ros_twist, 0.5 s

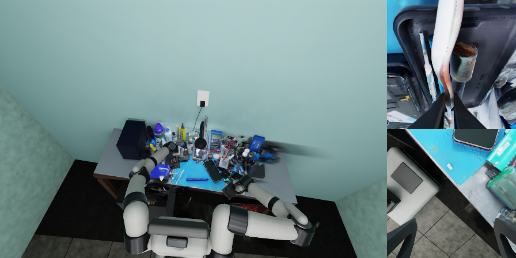R 318 -256 119, 18 18 -97, 70 -72 0, 84. L 570 129 37, 26 25 -93, -26 95 19, 9. Camera -100 -36 1203, 63 2 -78, 7 -100 3

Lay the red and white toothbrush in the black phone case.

right_twist: {linear: {x: 0.000, y: 0.000, z: 0.000}, angular: {x: 0.00, y: 0.00, z: 0.00}}
right_gripper: {position: 0.084}
left_twist: {linear: {x: -0.001, y: 0.001, z: 0.001}, angular: {x: 0.00, y: 0.00, z: 0.00}}
left_gripper: {position: 0.000}
